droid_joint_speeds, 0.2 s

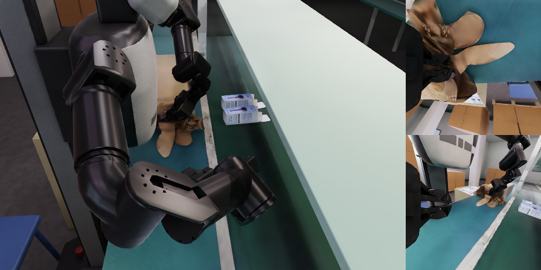R joints -55 -72 78 -117 -92 58 38, 175 -121 170, -42 78 -47, 39 -31 -87, 3. L joints -91 66 -139 -136 -3 58 -80, 107 358 78, -58 29 -76, -75 16 64, 2. Camera 181 -809 818, 6 81 -58, 100 -7 0

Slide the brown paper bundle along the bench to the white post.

[0.00, 0.00, 0.00, 0.00, 0.00, 0.00, 0.00, 0.96, -0.03, 0.05, -0.06, 0.02, -0.04, -0.05, 0.00, 0.96]
